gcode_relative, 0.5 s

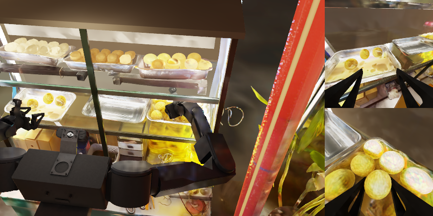R 572 -259 32, 57 49 -66, 65 -76 0, 54. L 405 334 96, 91 -31 -26, -33 -94 -1, 78. Camera -482 -360 1036, 72 10 -69, 13 -99 0

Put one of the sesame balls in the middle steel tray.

T1 G91 G1 X0.0 Y0.0 Z0.0 A0.0 B0.0 C0.0 S50.9
T2 G91 G1 X-39.7 Y-59.1 Z18.5 A1.5 B5.7 C-7.9 S90.3
